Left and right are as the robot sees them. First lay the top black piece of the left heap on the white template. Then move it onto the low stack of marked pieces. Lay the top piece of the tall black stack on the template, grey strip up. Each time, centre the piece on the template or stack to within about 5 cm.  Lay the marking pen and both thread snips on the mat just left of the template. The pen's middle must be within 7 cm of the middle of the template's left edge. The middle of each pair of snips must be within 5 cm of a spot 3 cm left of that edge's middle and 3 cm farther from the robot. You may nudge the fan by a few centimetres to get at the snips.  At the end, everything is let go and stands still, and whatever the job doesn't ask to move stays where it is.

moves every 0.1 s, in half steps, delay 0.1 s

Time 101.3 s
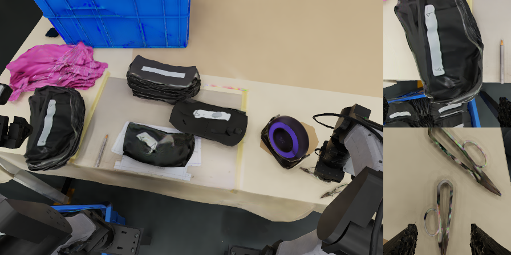C564 R598680295519597486452497412048 L390626314495589546597515481093

R502500490
R502500488494502503500
R502500488494502503500
R500500490
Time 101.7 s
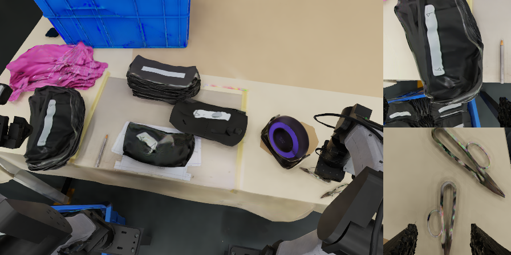C564 R599680296520597486452498413048 L390626314495589546597515481093

R497498492
R497496494
R497496496
R500496500
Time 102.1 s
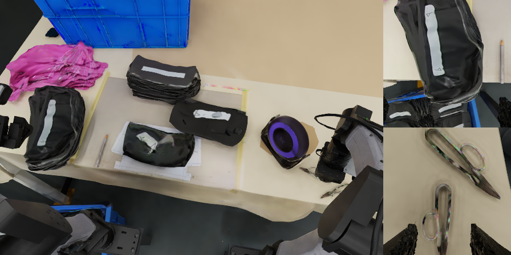C564 R598680294519597484451495413048 L390626314495589546597515481093

R500496502
R503496504
R503496504
R503498504
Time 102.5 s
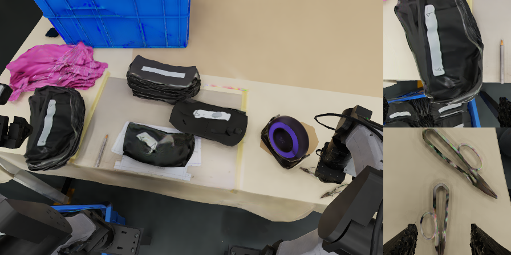C564 R598680294518597484451495413048 L390626314495589546597515481093

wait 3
R510516497500504500500
R517532491500508500500
R517546491502506500500
R514556496
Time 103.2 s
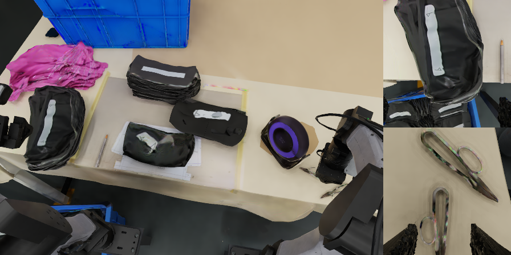C564 R600682293518597483450494414048 L390626314495589546597515481093

R506552499
R503546504
R503538504
R503536504
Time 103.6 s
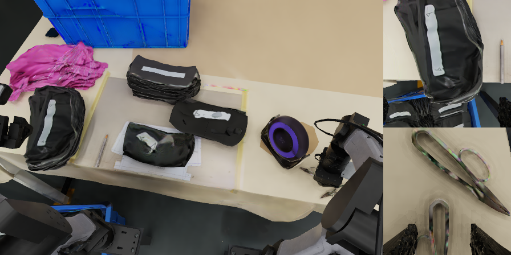C564 R601688293517597482448494415048 L390626314495589546597515481093

R500528500
R500522500
R500520500
R500520500
R500520500
R500520500
R500520500
R500520500
R500520500502500500460
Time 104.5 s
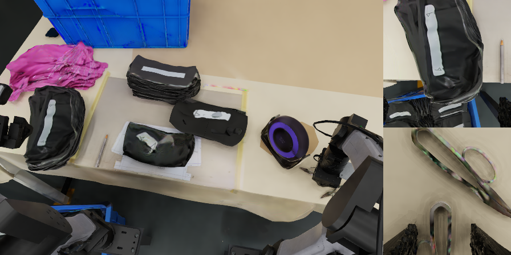C564 R601689293518597483448494414048 L390626314495589546597515481093

R500520500502500500460
R497520496500500500473
R495520493498500502489
R495520493498500502490
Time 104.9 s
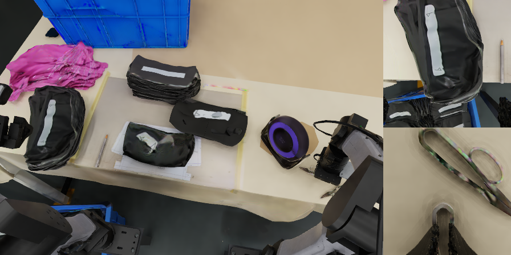C564 R602689294519597484448496414011 L390626314495589546597515481093

R495520493498500502490
R493520493
R495520493
R495520493
R495520493
R495520493
R495520493
R493520491
R495520493
R495496493500500500490
R495474493502500498490
R495426493505500495490
R495380493509500493490
R498328498514500488490
R500302502518500485490
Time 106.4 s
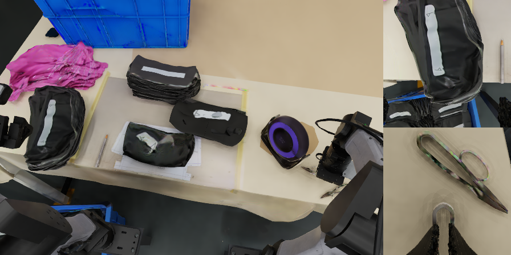C564 R601682294520597485448498414011 L390626314495589546597515481093

R495302493514500486490
R485314480509500491490
R463328479507496493490
R443334484509490495490
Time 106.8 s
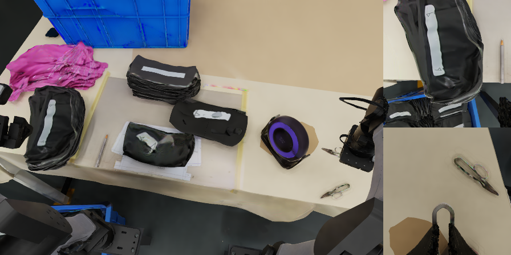C564 R604652298528596496449512415011 L390626314495589546597515481093

R394378498509466503490
R358418511508446511490
R329458520507432519490
R321476531508426525490
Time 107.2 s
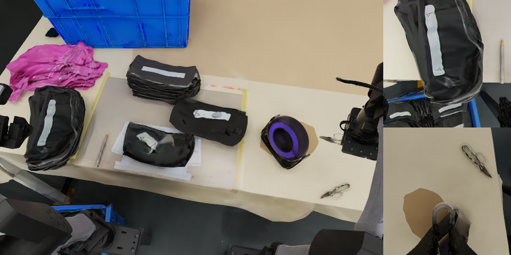C564 R590635300529596504465515408011 L390626314495589546597515481093

R318486538510424527490
R316490538512422528490
R318496538512422528490
R320500537513422530490
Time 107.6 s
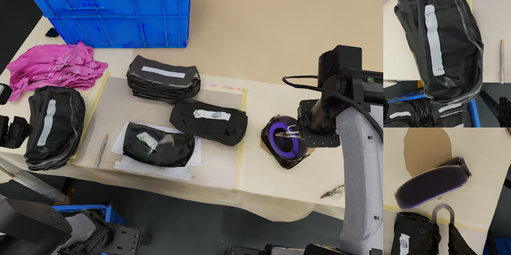C564 R563634306516598514502514401011 L390626314495589546597515481093

R320506543520434525490
R321514549523444521490
R321524557527452518490
R324526565529460518490
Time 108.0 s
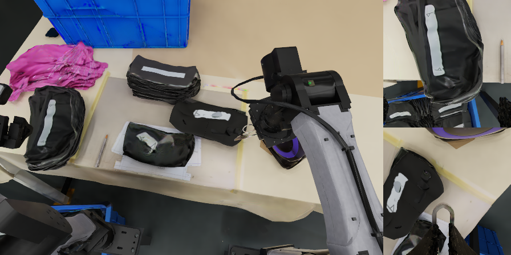C564 R536637309502598520535518408011 L390626314495589546597515481093

R327534571529466520490
R327538573529468520490
R327538571531470520490
R327532573533470519490
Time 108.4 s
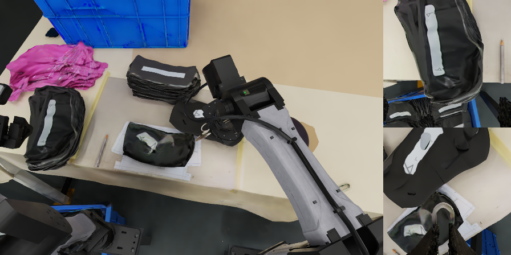C564 R511645316493596528554527420011 L390626314495589546597515481093

R327530573533468519490
R327528575535468517490
R325522575535468517490
R320510580539464518490
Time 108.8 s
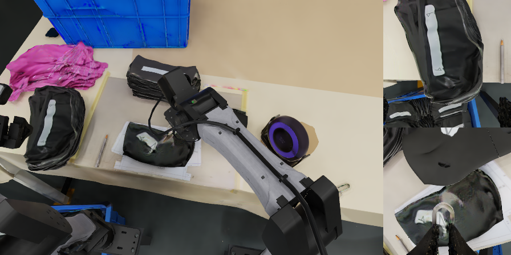C564 R487657322485594532566534432011 L390626314495589546597515481093

R316498580542462522490
R316496578542462522490
R315498576539460520490
R313500573537460519490
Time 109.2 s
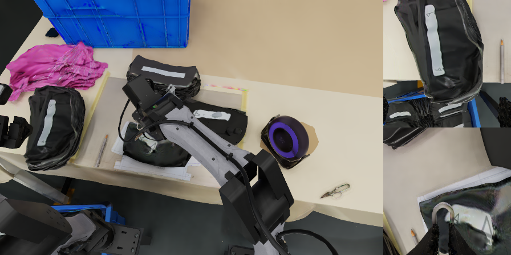C564 R462665330475589539575543449011 L390626314495589546597515481093

R318500566537458519490
R325500559535458519490
R351496545531462518490
R370492534527466518490
